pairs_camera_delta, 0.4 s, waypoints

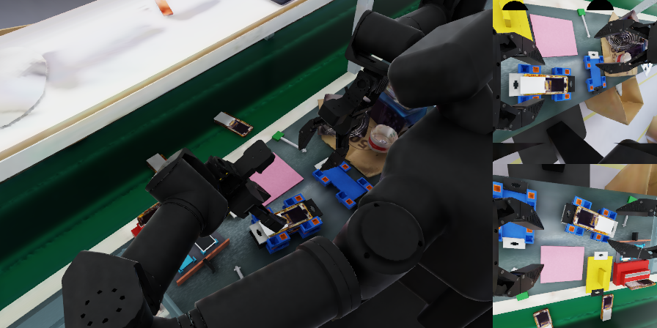R 172 -16 991, -35 66 66, -64 -68 35, 73. L 64 109 891, 51 33 79, 45 69 -57, 70. Camera 862, 0 -64 -77

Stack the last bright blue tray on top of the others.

R: position x=+10 y=+35 z=+12 rotation rx=+6.9 ry=-17.7 rz=-30.9 grip=+1 | L: position x=-30 y=+3 z=-3 rotation rx=+0.2 ry=-0.3 rz=-0.1 grip=+1
